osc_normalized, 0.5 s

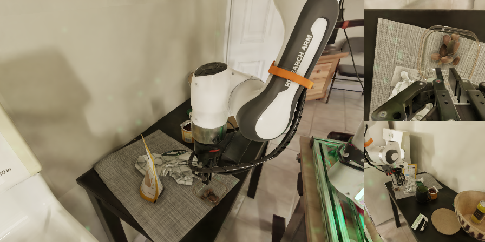R 407 172 66, 0 -1 -100, 17 99 -1, 16. Camera 282 573 542, 38 -76 -54, -91 -42 -4

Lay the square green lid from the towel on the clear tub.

[-0.004, -0.003, -0.005, 0.000, 0.000, 0.000, 0.64]
